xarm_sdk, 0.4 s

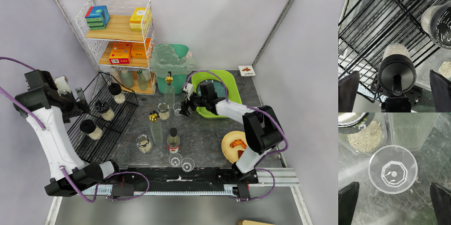R 372 -47 98, 35 78 -52, 91 -41 -1, 84. L 203 407 303, 46 21 -86, 42 -91 1, 82. Camera -114 17 859, 50 2 -86, 0 -100 -2
right.set_servo_cartesian([371.8, -46.7, 97.6, -178.9, -58.9, 64.6])
right.set_gripper_position(850)
left.set_servo_cartesian([202.7, 406.8, 303.1, 179.3, -30.5, 25.5])
left.set_gripper_position(836)

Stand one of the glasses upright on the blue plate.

left.set_servo_cartesian([208.7, 418.3, 318.6, 180.3, -33.1, 26.0])
left.set_gripper_position(850)
